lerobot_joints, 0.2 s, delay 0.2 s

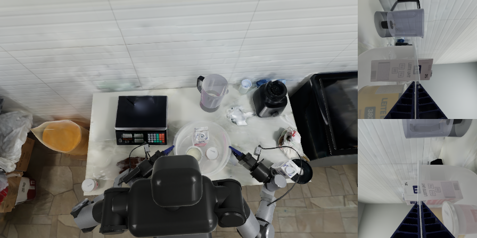R joints 28 -30 -29 -94 -138 77 -104, 252 -324 207, 78 63 -1, -1 0 -100, 5. L joints 5 48 -46 -126 34 -11 13, 281 -8 210, 63 -78 0, 1 0 100, 5. Camera 32 -39 1333, 34 -1 -94, -7 -100 -2
{"right_j1.pos": 27.7, "right_j2.pos": -29.7, "right_j3.pos": -29.0, "right_j4.pos": -94.4, "right_j5.pos": -138.1, "right_j6.pos": 76.8, "right_j7.pos": -103.8, "right_grip.pos": 5, "left_j1.pos": 4.7, "left_j2.pos": 48.5, "left_j3.pos": -45.7, "left_j4.pos": -125.7, "left_j5.pos": 33.5, "left_j6.pos": -10.7, "left_j7.pos": 12.9, "left_grip.pos": 5}

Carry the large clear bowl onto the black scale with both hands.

{"right_j1.pos": 28.5, "right_j2.pos": -31.8, "right_j3.pos": -28.4, "right_j4.pos": -113.9, "right_j5.pos": -135.7, "right_j6.pos": 62.6, "right_j7.pos": -90.8, "right_grip.pos": 0, "left_j1.pos": 6.6, "left_j2.pos": 58.4, "left_j3.pos": -32.0, "left_j4.pos": -136.0, "left_j5.pos": 40.8, "left_j6.pos": -5.8, "left_j7.pos": 7.0, "left_grip.pos": 0}
